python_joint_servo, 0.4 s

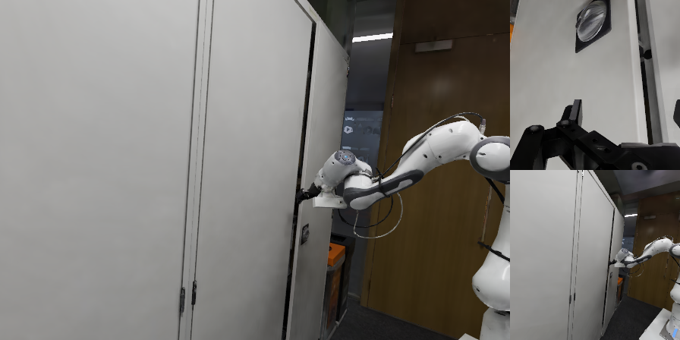R joints -13 -2 20 -119 -55 153 73, 684 55 409, 70 -30 -64, 39 92 0, 87. Camera -140 965 641, 80 -59 -9, -58 -81 8
arm.servo_j([-0.224, -0.029, 0.356, -2.078, -0.957, 2.662, 1.266])
arm.gripper.move(0.087)

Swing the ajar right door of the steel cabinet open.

arm.servo_j([-0.232, -0.022, 0.364, -2.069, -0.963, 2.657, 1.269])
